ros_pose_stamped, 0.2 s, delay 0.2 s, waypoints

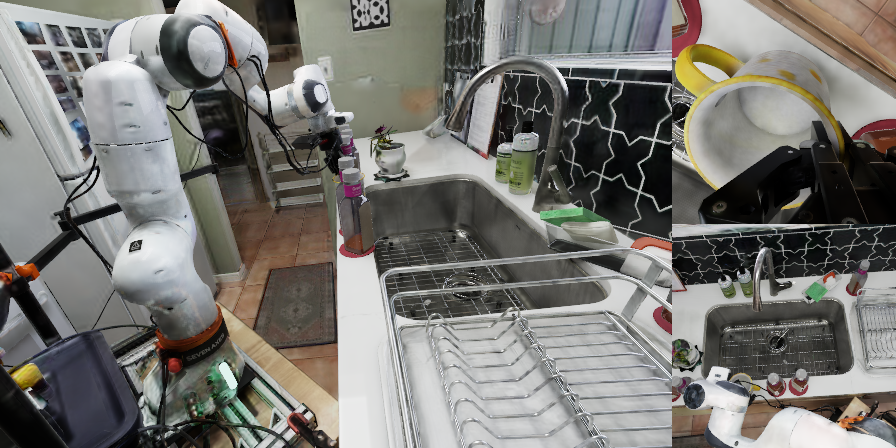R 576 99 333, 8 -19 -98, 27 95 -16, 9. Camera -119 -617 675, 60 67 -44, 70 -71 -13
pose: {position: {x: 0.5757, y: 0.0986, z: 0.3325}, orientation: {x: 0.133, y: 0.986, z: -0.087, w: 0.054}}
gripper: {position: 0.0089}

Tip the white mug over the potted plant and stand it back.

pose: {position: {x: 0.5843, y: 0.0960, z: 0.4748}, orientation: {x: 0.018, y: 0.995, z: -0.086, w: 0.053}}
gripper: {position: 0.0000}
